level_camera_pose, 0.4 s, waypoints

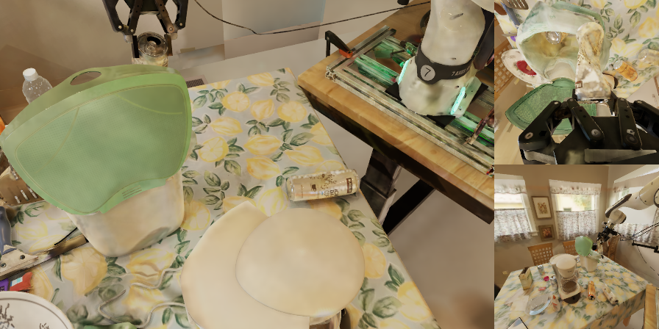R -161 456 618, 6 80 -59, 91 19 37, 53. Camera 823, 0 78 63, 100 0 0
R460614404506580441591519537053

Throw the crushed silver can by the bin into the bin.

R450614392517567428589520540012
